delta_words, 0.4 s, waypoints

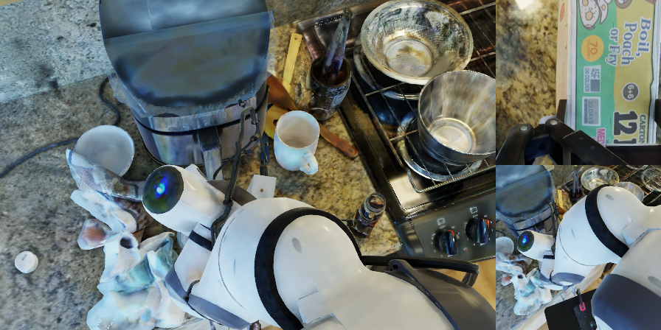R -9 994 313, 30 95 12, -18 18 -97, 82. Camera 1070, 0 91 42, 100 0 0

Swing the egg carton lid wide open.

R left 5 up 15 near 27 tipaway 22 tipright 3 close 13
